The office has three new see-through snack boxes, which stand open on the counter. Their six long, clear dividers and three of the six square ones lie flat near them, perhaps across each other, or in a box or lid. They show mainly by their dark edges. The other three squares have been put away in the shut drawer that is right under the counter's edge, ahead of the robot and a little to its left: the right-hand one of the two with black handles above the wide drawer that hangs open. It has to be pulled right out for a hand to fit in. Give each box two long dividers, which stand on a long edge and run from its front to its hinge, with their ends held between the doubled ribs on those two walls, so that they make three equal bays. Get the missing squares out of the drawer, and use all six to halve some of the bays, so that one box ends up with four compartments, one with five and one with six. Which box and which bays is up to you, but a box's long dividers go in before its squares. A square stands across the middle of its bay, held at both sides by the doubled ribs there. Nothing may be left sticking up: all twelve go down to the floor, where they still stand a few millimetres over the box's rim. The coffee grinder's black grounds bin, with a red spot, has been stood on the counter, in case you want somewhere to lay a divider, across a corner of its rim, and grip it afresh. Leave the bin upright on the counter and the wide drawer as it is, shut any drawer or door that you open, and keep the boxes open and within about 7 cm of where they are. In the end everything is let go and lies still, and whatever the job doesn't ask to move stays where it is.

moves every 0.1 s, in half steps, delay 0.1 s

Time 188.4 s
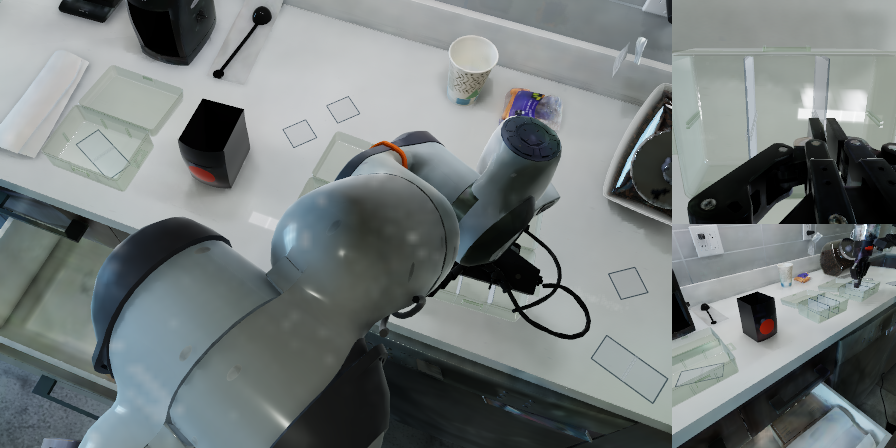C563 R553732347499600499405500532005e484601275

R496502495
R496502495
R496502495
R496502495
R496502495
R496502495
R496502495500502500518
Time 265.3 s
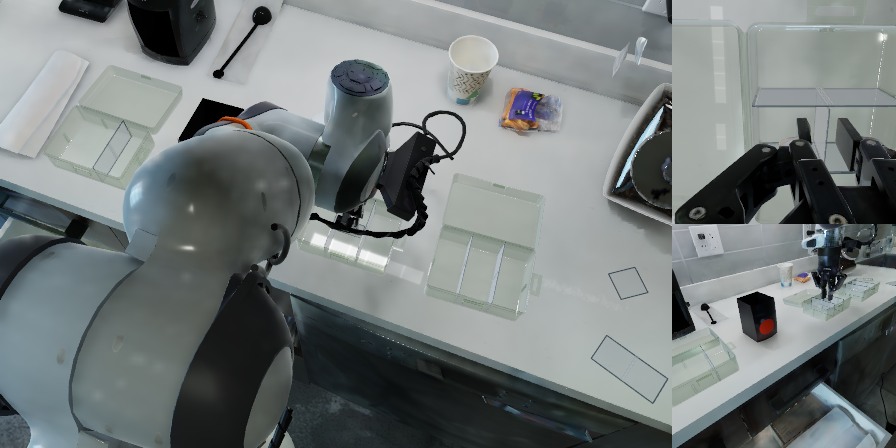C563 R508728366501600499466499406022e467599277

R486452605498538504540
R487476637494548500540
R493500655492552494540
R499522666487554488534e393606684
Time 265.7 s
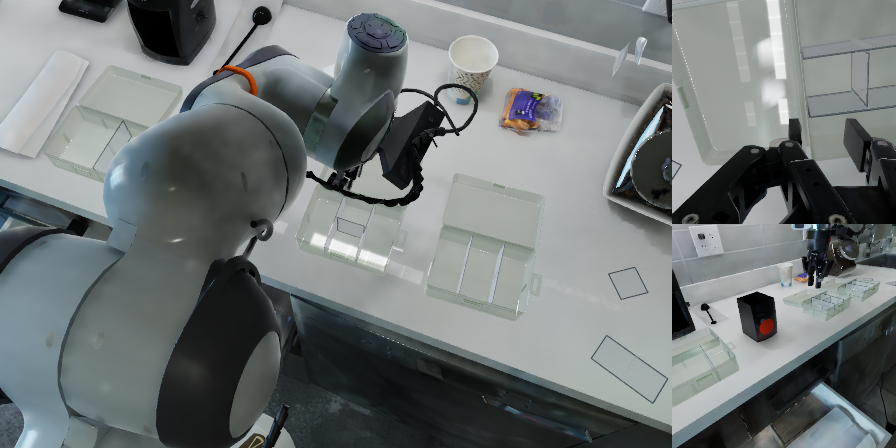C563 R506718383494600506447501415042e462603284

R500540667485554489526
R500546670485554492518
R499558669488552495509
R496566668489552496500
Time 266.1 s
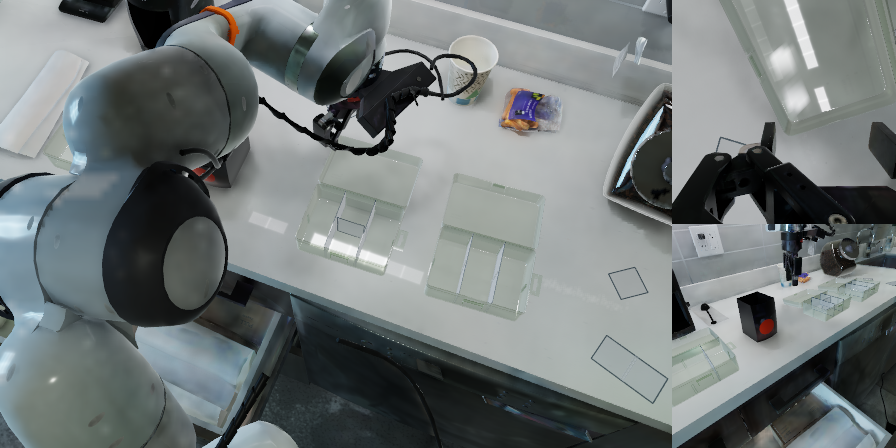C563 R506720407499600504426502432068e453616304

R493574650490546498500
R490580634490540498500
R488572601490528498500
R485562580492520499500e528602566
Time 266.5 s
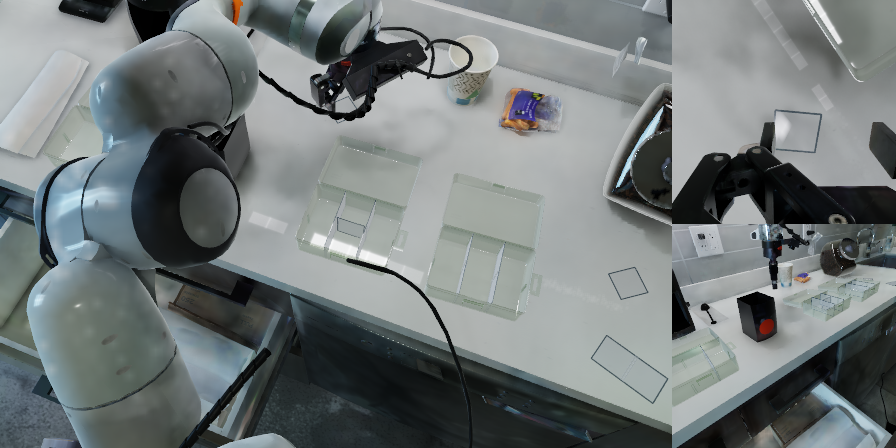C563 R507727427501600503414503450068e454631319

R483546550493512501500e523570544
R480534528493508504500
R479526513493504504500
R478522506493502504500
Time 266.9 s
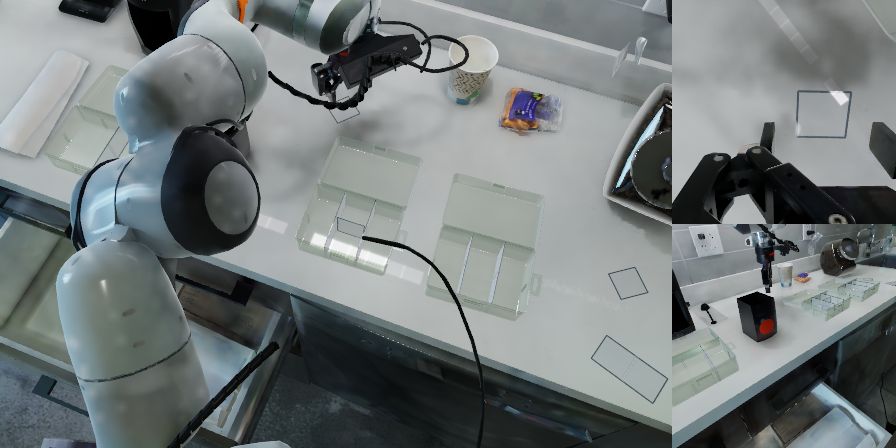C563 R508730433502600503411503454068e457638324

R476524503491502502500
R476528500491500502500
R480526502493500501500
R489522502
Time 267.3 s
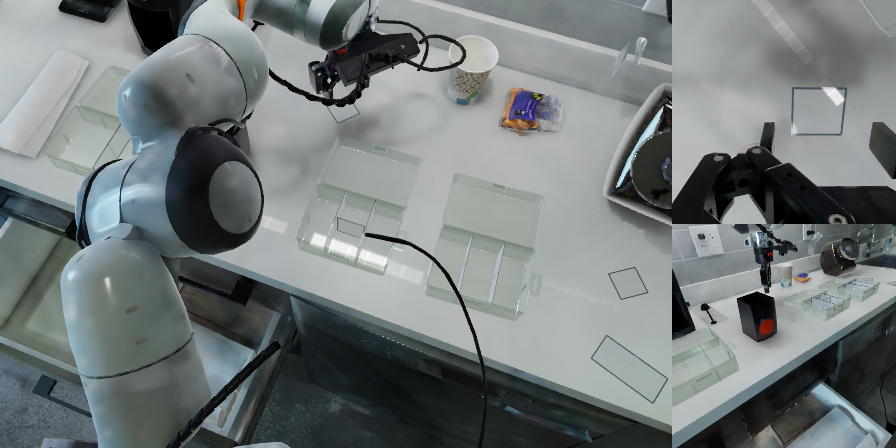C563 R505732433501600500411501454068e457640325

R496510501
hold
R500494500
R502492499
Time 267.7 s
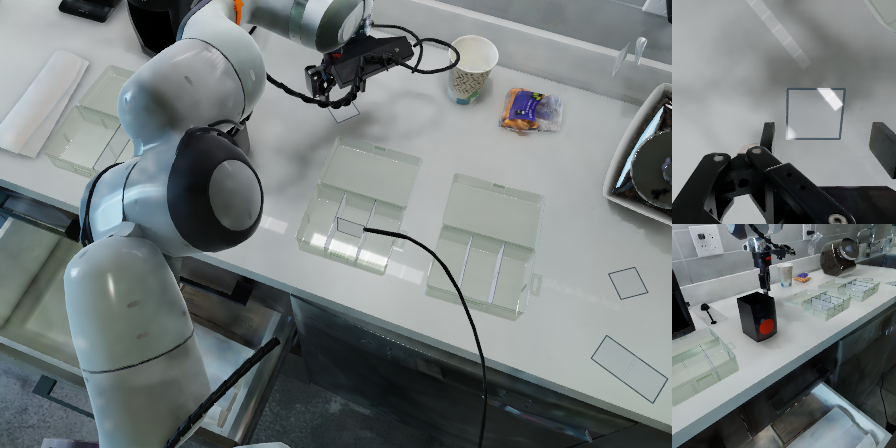C563 R505734433501600499411501454068e457642326

R500494497
R499496496
R497496497
R497496497
R497496497
R497496497
R497496497
R497522497
R496546495
R499560496
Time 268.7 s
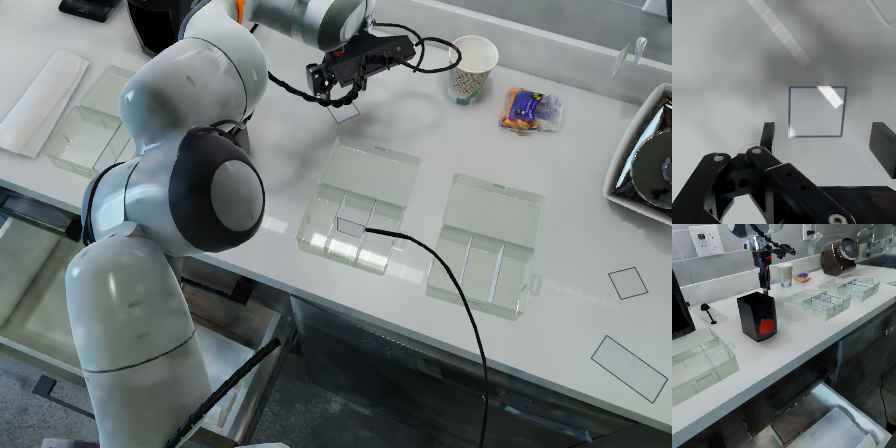C563 R505734433500600499411500455068e458642326

R500568497
R505562503
R507552508505498496500
R508536509506498498500
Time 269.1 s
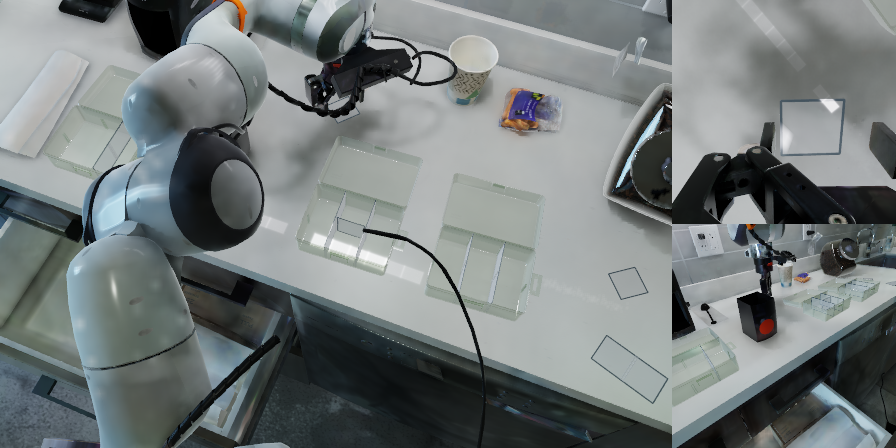C563 R504741431499600497410498456068e457644327

R508524509506498498500
R507518508506496498500
R507516508506496498500
R507516508506496498500
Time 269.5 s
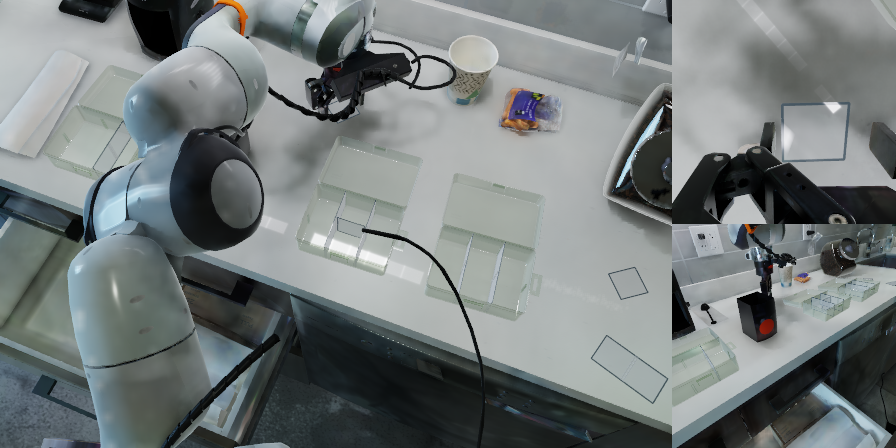C563 R504742432499600498410499456068e457645327

R507516508506496498500
R504516505
R501510502
R501506502500500500460
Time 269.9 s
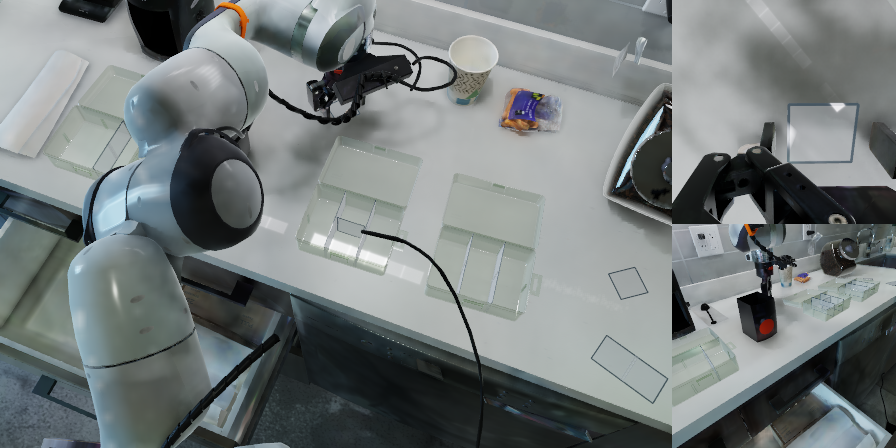C563 R505744432500600500411500455068e457645327

R498500501500500500460
R500498503500500500460
R500502500499500498460
R502504499499500498460
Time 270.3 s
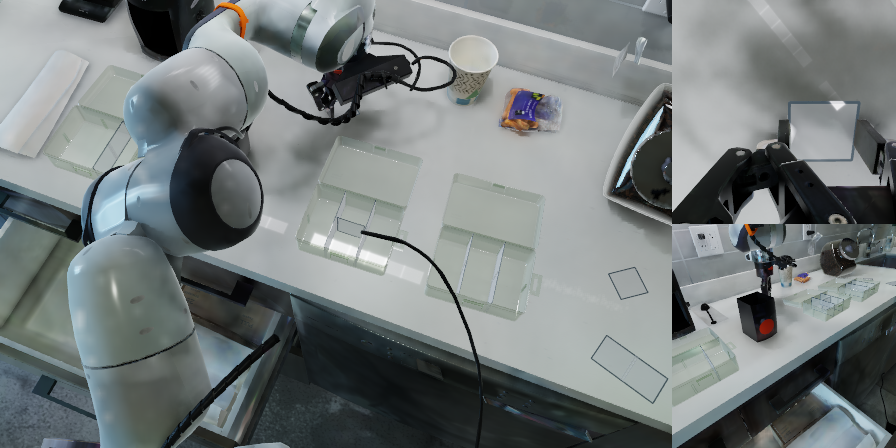C563 R504743433500600501411500455048e457645327

R502504499499500498460
R502504499499500498460
R502504499
R502504499
R502504499
R502504499
R500472497
R496438495
R471392483
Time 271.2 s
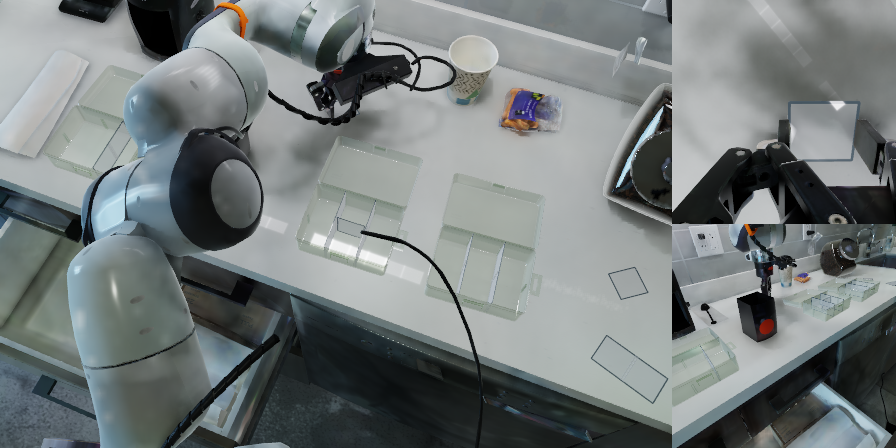C563 R504743433501600501411501454048e456643326

R446350465497498500490
R417320448497496503490
R398312432497498505490e468360403
R381328413497498508490e469354386
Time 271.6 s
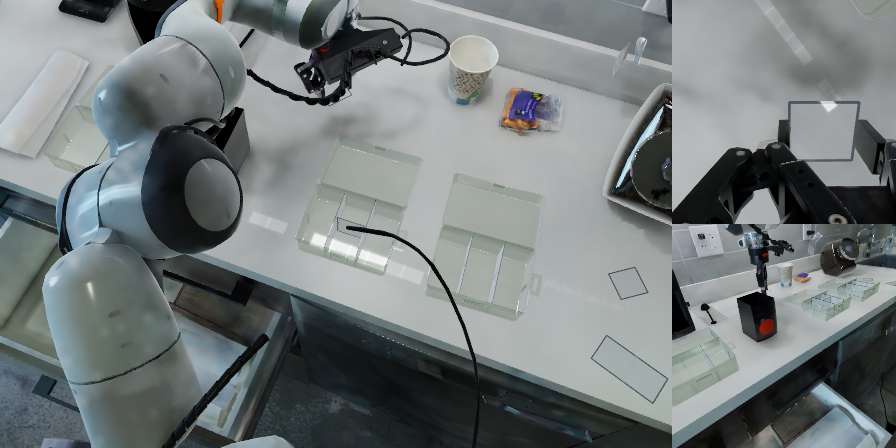C563 R497723432505600501413505451048e451635321

R369350399497498508490
R354392386497496508490
R341428376497496508490
R334462371497496508490
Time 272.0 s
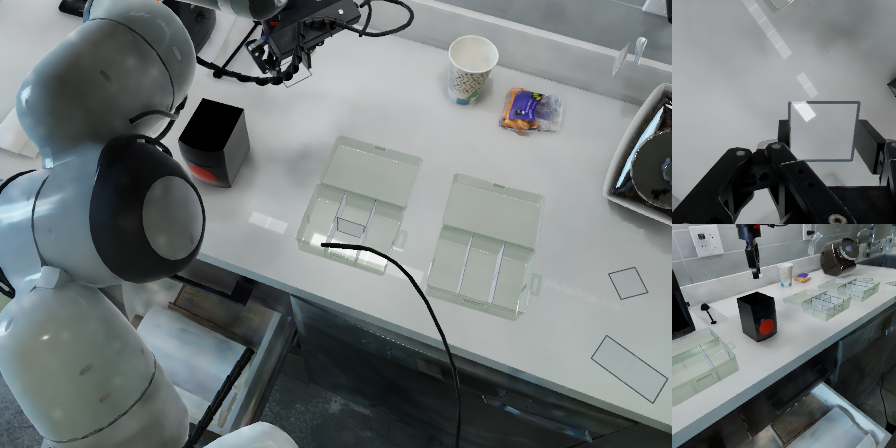C563 R476705422504600501415504447048e445619306

R334480374498494507490
R341488379499494508490
R347490384501494507490e550422384
R376494398501496507490e559438406
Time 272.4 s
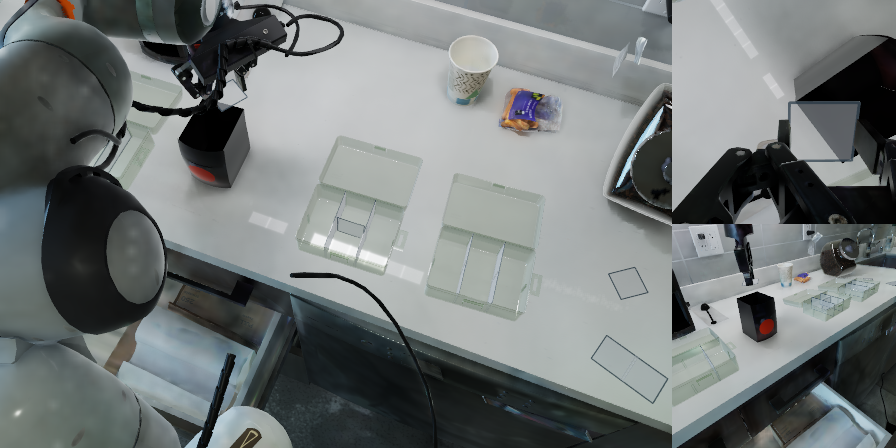C563 R450704407505600499418503443048e442609292

R399500413502498509490
R442510439502502509490
R474522461502504509490
R497520479502504506490
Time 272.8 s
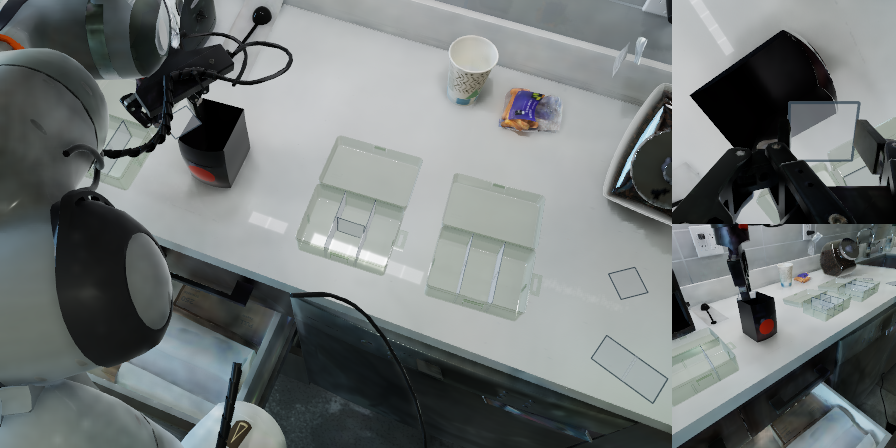C563 R437708398503600499420502440048e444604285

R505516488502504506490
R503508492502504506490
R502502496502504506490
R500498497502504506490
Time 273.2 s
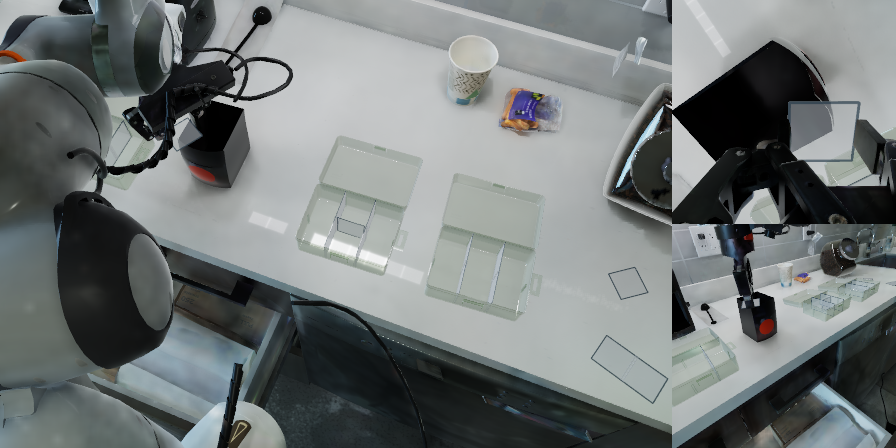C563 R438712396503600499420502440048e445604284

R499496498502504506490
R500494500502504506490
R500492500501504507490
R500490500501504507490
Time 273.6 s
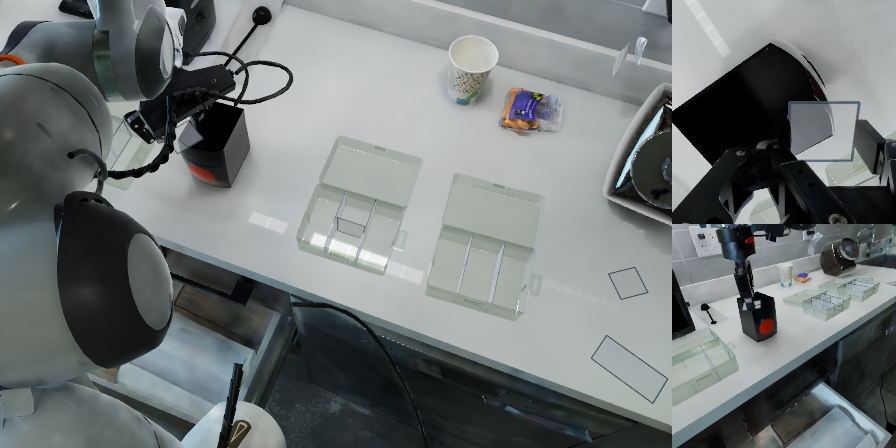C563 R437713396503600500420503440048e445604284

R500490500501504507490
R500490500502504506490
R500490500502504506490
R500490500501504504490
R500490497
R499490496
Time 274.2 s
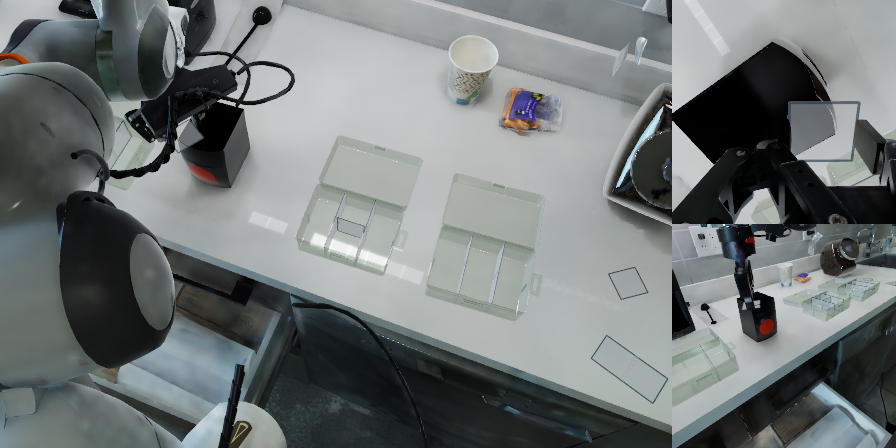C563 R438713397502600500419502441048e445604284

R496492495
R496496495
R499500496
hold
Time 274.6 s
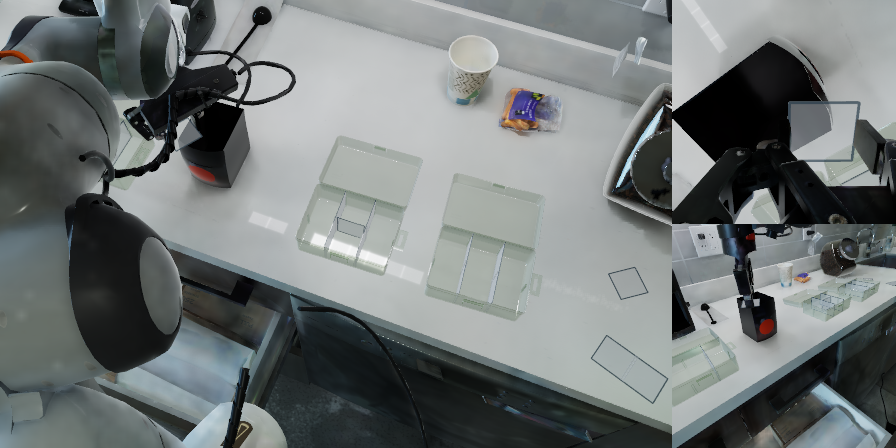C563 R437711396500600501418501442048e446603283

R502502499
R503502500
hold
R503504500
R503508500
R503508500499500498515
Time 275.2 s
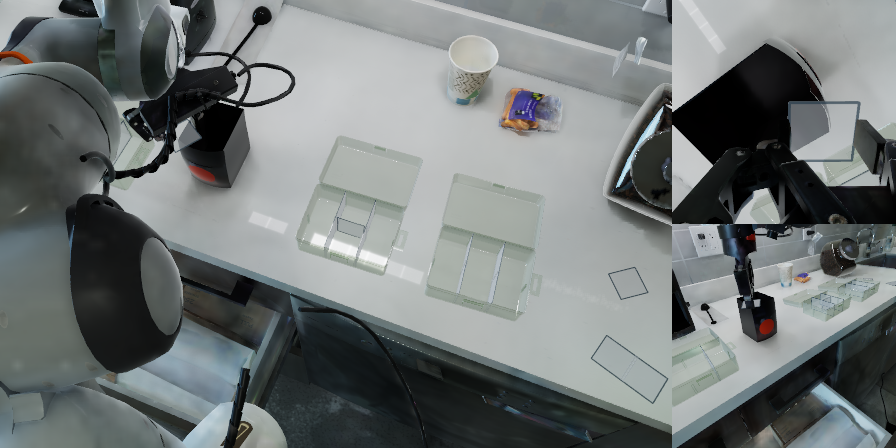C563 R437712396500600500418500442048e447603283

R503506503500500500515
R501504504500500500515
R502504506502498499509
R502504506
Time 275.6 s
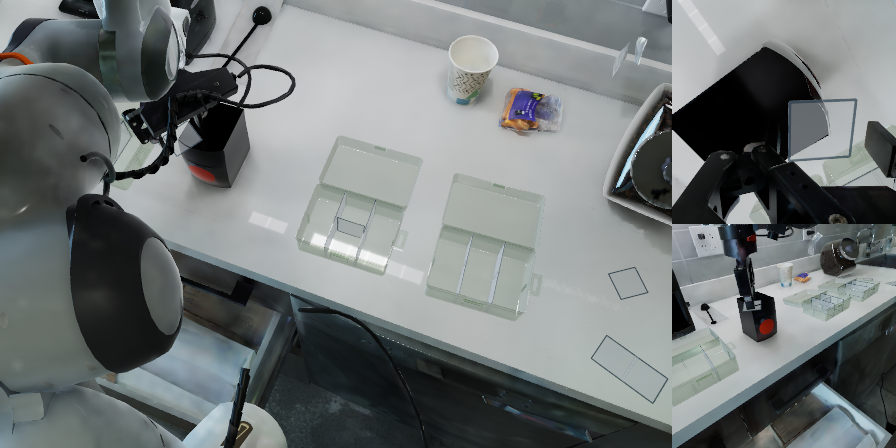C563 R437712395500600500418500442063e447603283

R502504506
R502504506
R502504506
R501504504
R503504503
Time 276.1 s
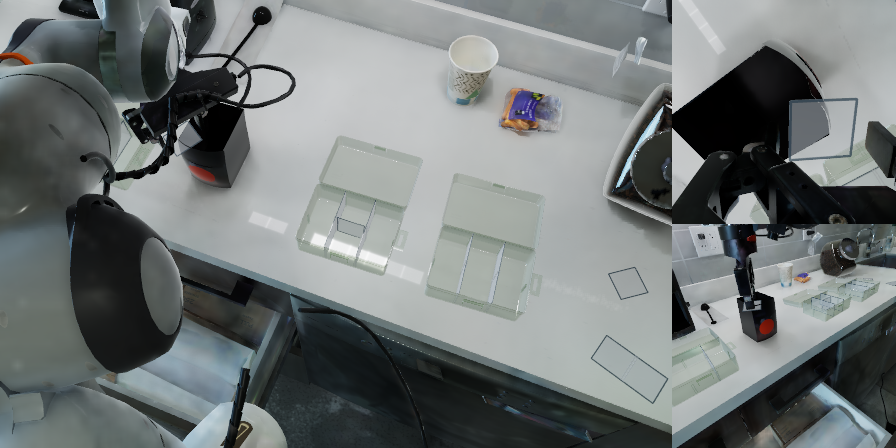C563 R437712396500600500418501442063e446603283

R503502503
R497478500505500490467
R495454497510500484467
R482454489526500463471
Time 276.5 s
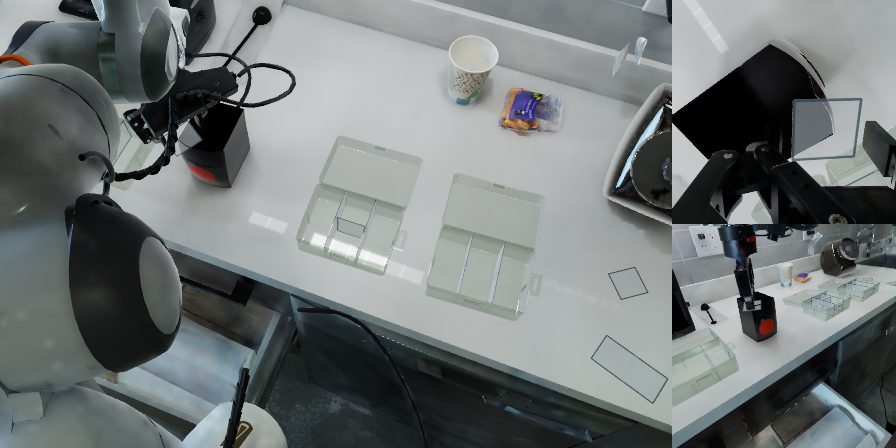C563 R438712396505600502419505441050e447603282

R470460478539502450480
R458476465548502442489
R453490453552502441500
R460496455554502440500
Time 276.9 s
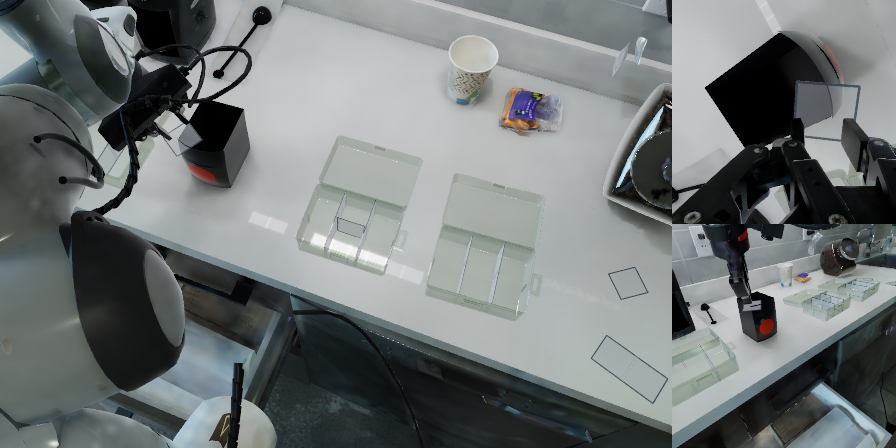C563 R434707395537590524428543445030e447601277

R469496461554502440500
R482498470554504437500
R494498481555506433500
R505504496558508430500
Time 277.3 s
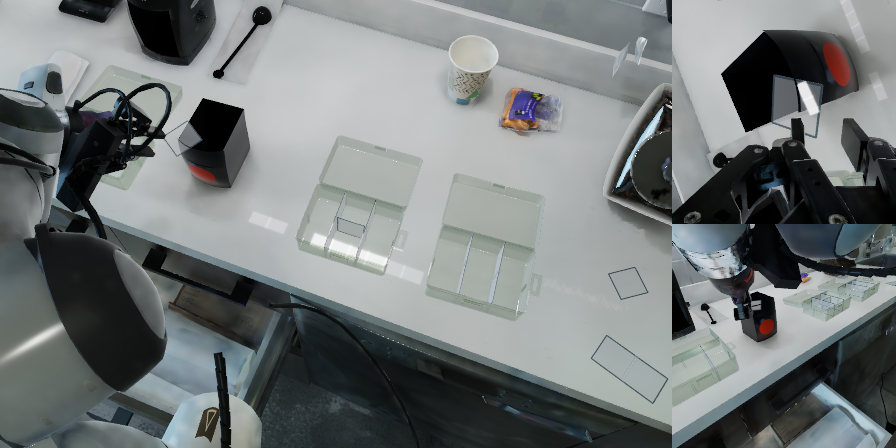C563 R428708390560566545449575459030e441601273

R511508506560508426500e339568508
R512508514562506425500e324592508
R507506517562504425500
R503496524557504437500
